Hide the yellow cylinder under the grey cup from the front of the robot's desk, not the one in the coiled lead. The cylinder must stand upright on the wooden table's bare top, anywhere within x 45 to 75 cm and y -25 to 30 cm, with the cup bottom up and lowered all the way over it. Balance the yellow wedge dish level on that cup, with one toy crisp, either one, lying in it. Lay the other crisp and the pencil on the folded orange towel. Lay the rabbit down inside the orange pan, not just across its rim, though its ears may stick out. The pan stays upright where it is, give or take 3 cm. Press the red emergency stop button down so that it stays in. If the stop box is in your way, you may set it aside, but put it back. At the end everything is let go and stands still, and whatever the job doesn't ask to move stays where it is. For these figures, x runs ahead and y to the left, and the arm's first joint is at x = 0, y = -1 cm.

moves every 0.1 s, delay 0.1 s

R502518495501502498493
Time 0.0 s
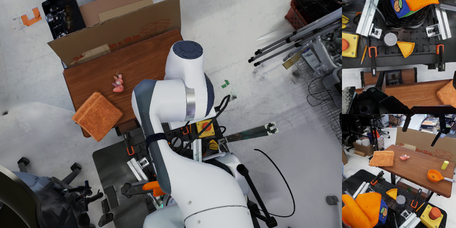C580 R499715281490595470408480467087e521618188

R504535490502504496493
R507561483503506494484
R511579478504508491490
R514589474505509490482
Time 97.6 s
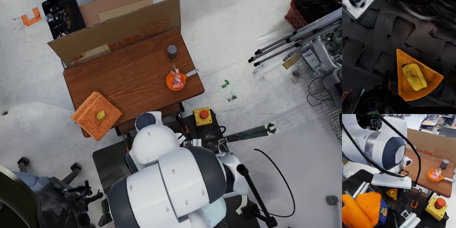C580 R487790266510599487431497427076e498622235

hold
hold
R500499500500500499460
R500499500500500499460
R500499500500500499460
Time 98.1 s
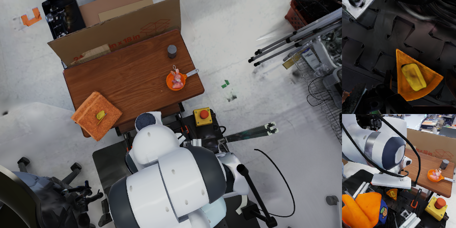C580 R487790266510599487432497427064e498622235

R501499501500500499460
R502499501500501499460
R502499501500501499460
R502499501500501499460
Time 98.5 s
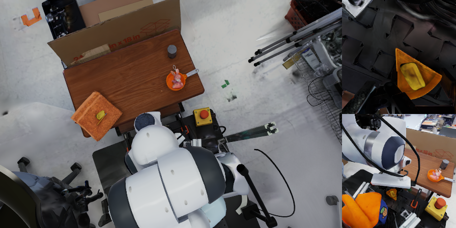C580 R487790266510599487432498427058e497622234

hold
hold
hold
hold
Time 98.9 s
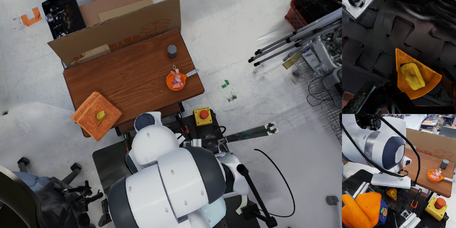C580 R487790266510599488431498428058e497622234

hold
hold
hold
hold
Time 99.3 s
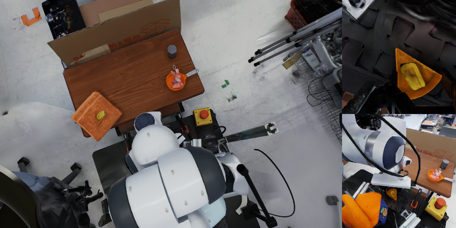C580 R487790266511599487431498427058e497622234

hold
hold
hold
R500486500
R500473501
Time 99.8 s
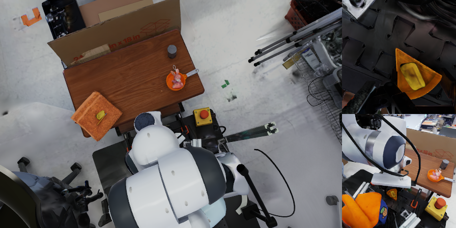C580 R487790266511599487431498427058e499621232

R501462511501503501490
R501455521501505501490
R503457541502511501490
R505463558501516501490
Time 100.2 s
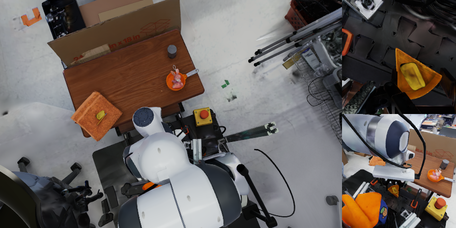C580 R488779271511598487429499430058e504618225

R507470571501520501490
R509477577500521501490
R509484580499522501490
R508490582498522500490
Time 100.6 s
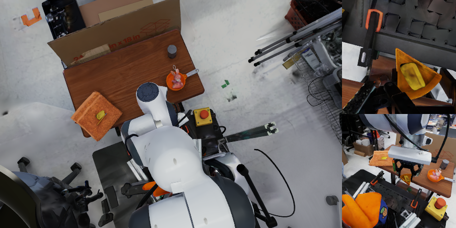C580 R490767292508599488416500445058e507618223

R507497583498523500490
R506502585497523499490
R506506586497523500490
R505508588497523500490
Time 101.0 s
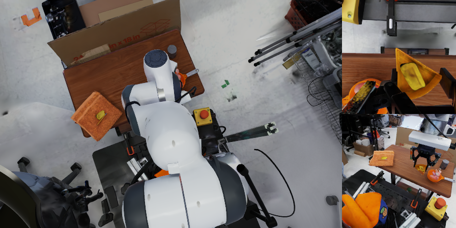C580 R493761315505599487406500465058e504621233

R505511590498523500490
R504513590498523500490
R503516591498522500490
R503519591497522501490
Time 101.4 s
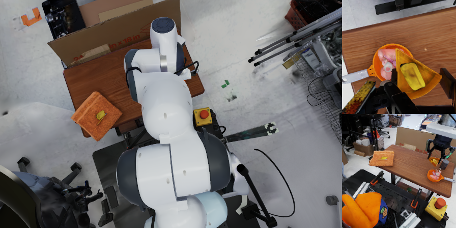C580 R497758339503599486401501488058e500629248

R502523592497522501490
R502526593498523502490
R500528583498520502490
R499529573498517502490
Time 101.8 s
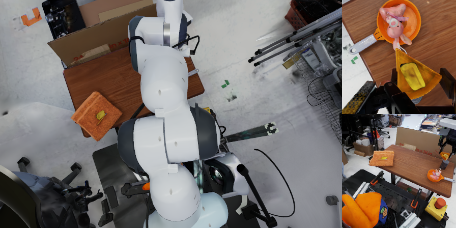C580 R500757365501599485401502512058e498643264

R496528551498510502490
R493526532499506503490
R491524518499503504490
R490521510499502504490
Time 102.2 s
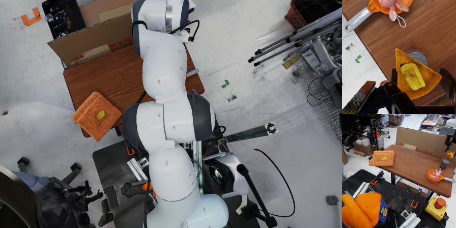C580 R501760374501599485402504518058e497652271

R491519506499501504490
R492519504499501504490
R494518503499500504490
R496514502
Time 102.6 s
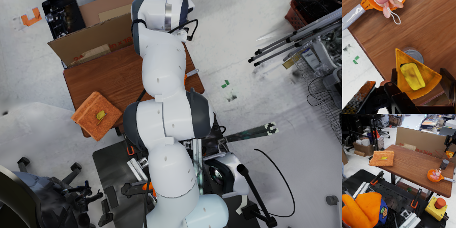C580 R499762375499599484402502520058e497655273

R498508502
R498501502
R498497501
R499496500
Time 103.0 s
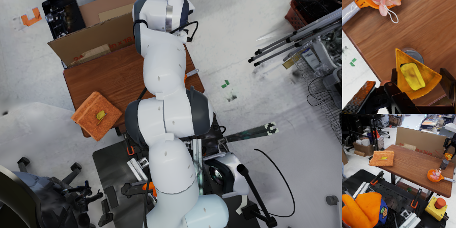C580 R499765376497599484402500520058e498657274

R499497499
R500498497
R500498497
R500498497
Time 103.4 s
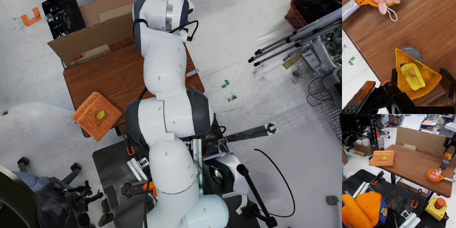C580 R498764376497599484402500519058e498657274

R500498497
R500498497
R500498497
R500499497
R500499497
R500500497
R500500498
hold
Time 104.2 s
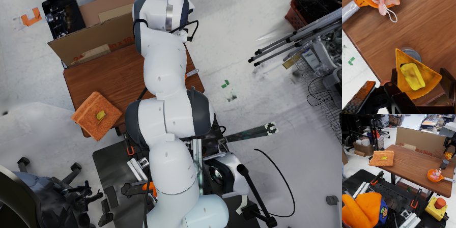C580 R498764375497599484402500519058e498656274

hold
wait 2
R500504500
R500507500
R500508500
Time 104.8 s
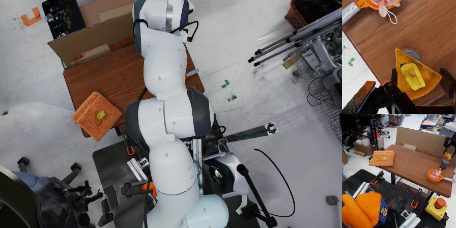C580 R498765374496599483402500519058e498656274

R500509500
R501511502
R501511503
R501512504
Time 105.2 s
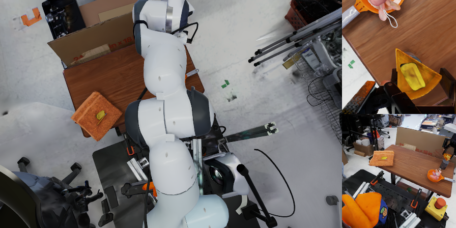C580 R498766373496598482402500519058e498656274

R500513504
R500513505
R500513506
R501514506
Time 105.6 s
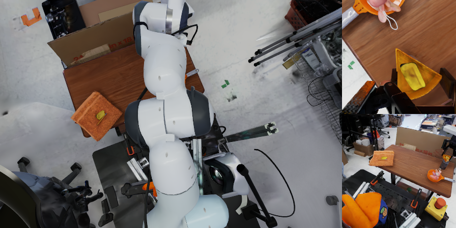C580 R498768372496598482402500519058e498656274

R501513507
R501514508
R501513508
R501514509
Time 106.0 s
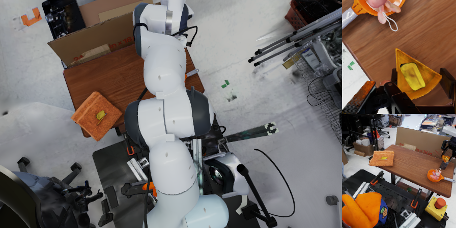C580 R498769372496598482402500519058e497656274

R501514509
R501514509
R501512509
R501511509
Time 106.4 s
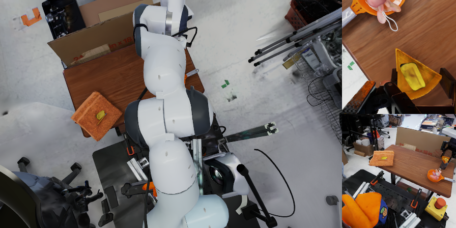C580 R498771372496598482402500519058e497657274

R501509509
R501509509
R501508508
R501507506
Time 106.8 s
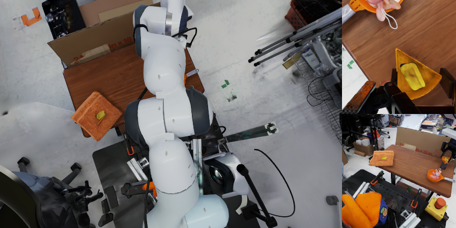C580 R498772373496599483402500519058e497657274

R500500500
hold
hold
hold
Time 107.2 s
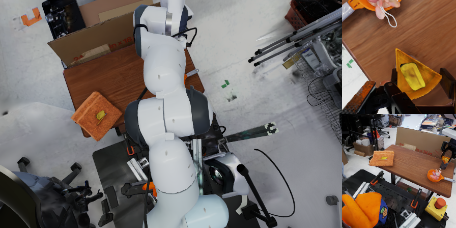C580 R498772373496599484402499519058e497657274

hold
R500500498499500500518
R500500498499500500518
R500500498499500500518
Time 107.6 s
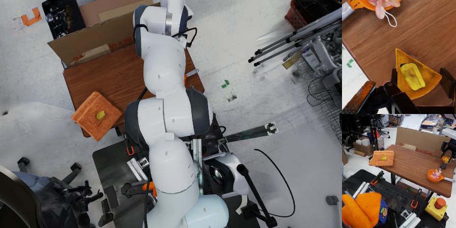C580 R498772373496599484402499519064e497657274

R500499499500500500512
R500498500
R500497501
R500497500
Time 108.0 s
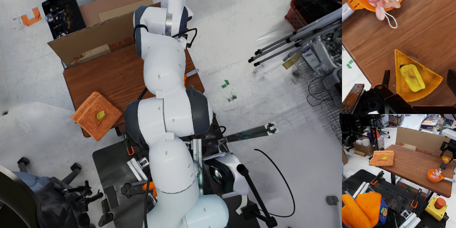C580 R498772373496599484402499519076e497657274

R500497500
R500497500
R500497500
R500497500
R500497500
R500483498
R501468497
R508461481500507500500
R515458462500514499500
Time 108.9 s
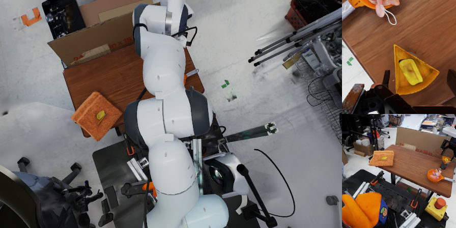C580 R498767374496599486402499519076e497653272

R525467435500525499505
R531477416502532499505
R533488402503538499507
R533495394503540498500
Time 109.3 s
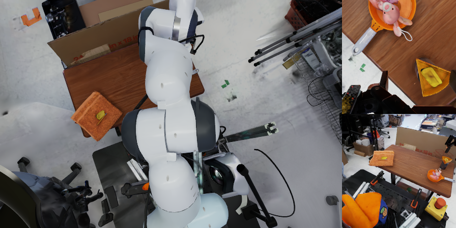C580 R509758360496599490410501544081e500639260

R530502390503541498505
R529505392504540497500
R529508395504539496500
R529510399504538496500
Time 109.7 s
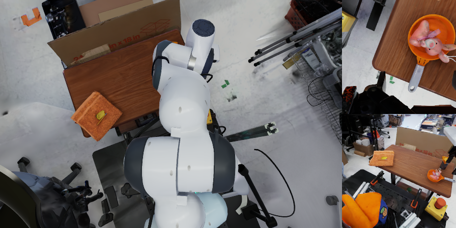C580 R521761331496600494436502577087e506625242

R528512404504537496500
R527514410504537496500
R521512427504531497500
R517509443504526497500
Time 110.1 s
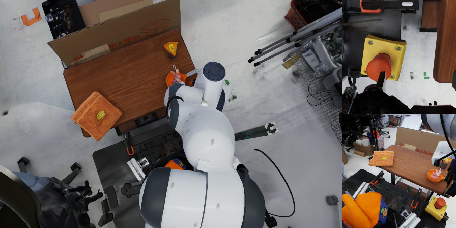C580 R531768303500600497468503595087e514619227

R510502468504516498500
R507497487503510499500
R505494500503505499500
R506493505502503498500
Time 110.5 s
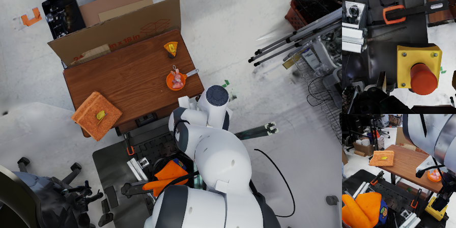C580 R532770294499600499480501598087e518617220

R507494506502502498500
R507495505
R506495505
R504496504
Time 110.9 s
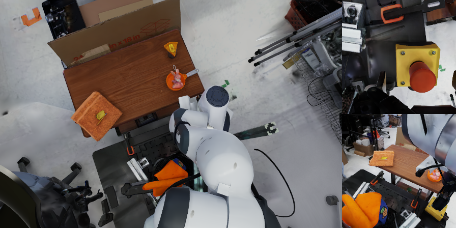C580 R533769294500600500482500598087e519617219

R502497503
R500499502
hold
hold
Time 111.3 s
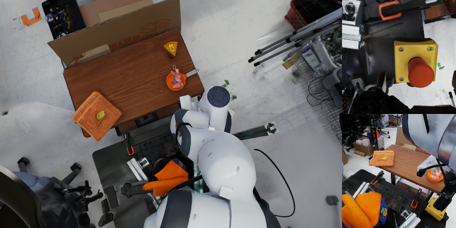C580 R534768295500600501482499598087e519617218

hold
hold
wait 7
R499512500
R497522501
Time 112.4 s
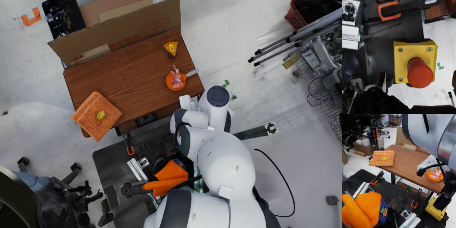C580 R534768295501600500482500598087e518617220

R496532501499500500500
R496538503
R498539503
R501538504
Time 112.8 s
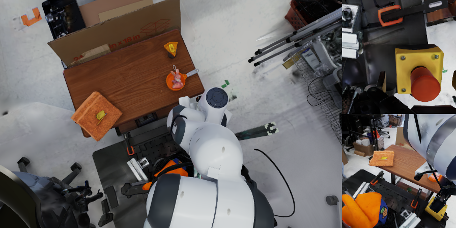C580 R532777294499600499484501599087e514620229

R504530504
R507522504
R508512504
R507505504
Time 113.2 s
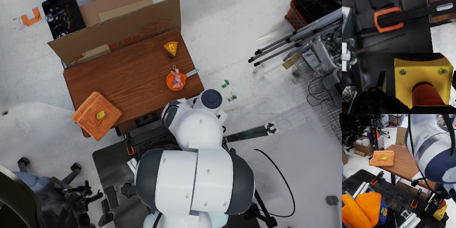C580 R531785294500600497483503598087e509623239

R505501504
R504499504
R504499503
R504499502
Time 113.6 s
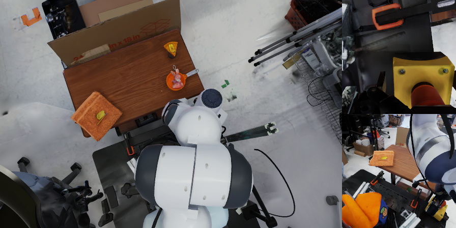C580 R532785295500600498483502598087e509624241

R503499501
hold
hold
hold
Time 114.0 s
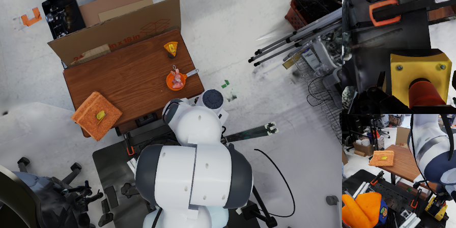C580 R533785296501600500482501598087e509624241

R499500498
R499500498
hold
hold
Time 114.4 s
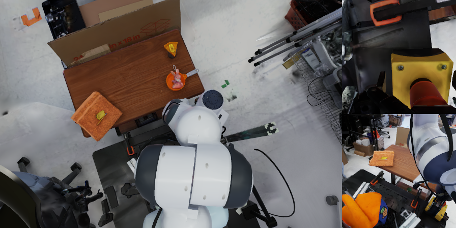C580 R533785295501600499482501598087e509624241

hold
hold
R499499500500500500460
R499499500500500500460
R499499500500500500460
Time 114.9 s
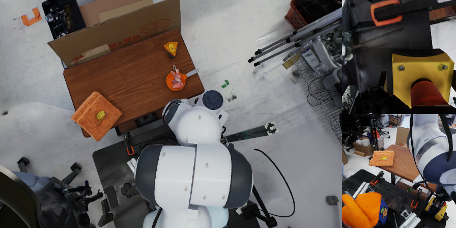C580 R533785295501600500482501598075e509624241

R499500500500500500460
R499500500500500501460
R499500500500500501460
R499500500500500501460
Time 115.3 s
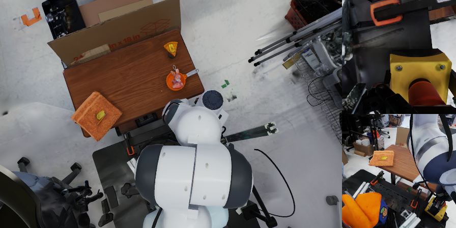C580 R533785295501600500482501598073e509624241

hold
hold
hold
hold
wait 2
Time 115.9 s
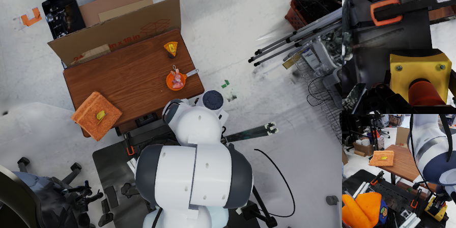C580 R533785295501600500482500598073e509624240

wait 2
R500492499
R500485498
R503484489
R504484480
R503487472
R503490468
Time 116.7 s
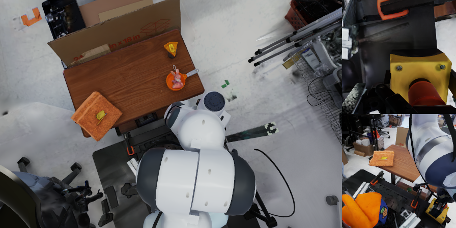C580 R535783291502600499481501598073e511623237

R501493474
R500496481
R499498490
R499500495
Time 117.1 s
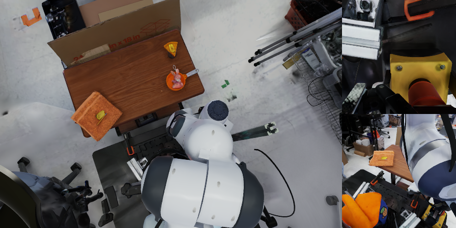C580 R536783284501600498482502598073e513621234

R500501498
R500502499
R501503498
R502504497
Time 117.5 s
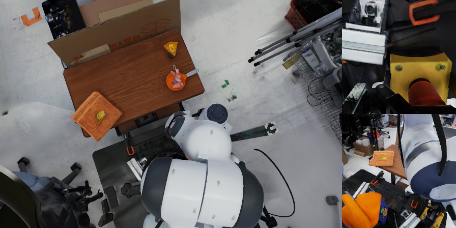C580 R535784283500600499482501598073e513621234

R503503498
R504502500
R504501501
R504501502
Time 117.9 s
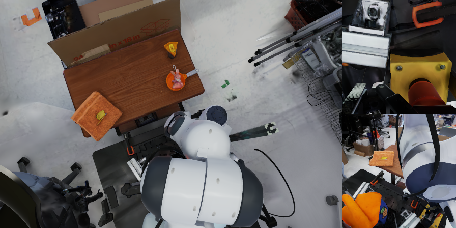C580 R534785282500600499482501598073e513621234

R504501502
R504501502
R503500502
R502500502
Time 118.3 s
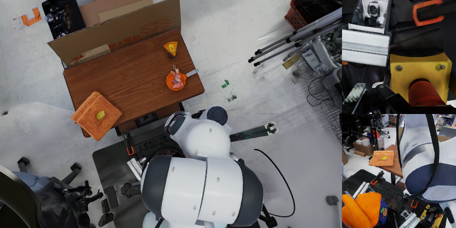C580 R535785282500600500482500598073e513621235

R501500502
R500500502
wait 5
R499500500500500500515
R499500500500500500515
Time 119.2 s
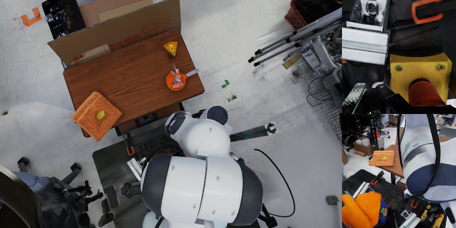C580 R536785282500600500482500598076e513622235

R499500500500500500515
R499500500500500500509
hold
hold
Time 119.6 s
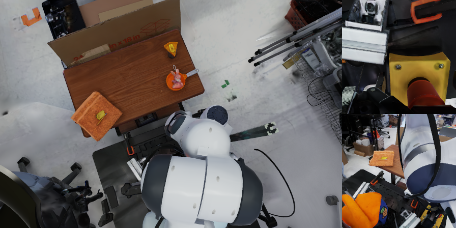C580 R535785283500600500482500598088e513621234

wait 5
R500486499
R500471499
R501458498500514501500e538483424
R499448496500528503500e545483405
R498445494501537504476e544486398
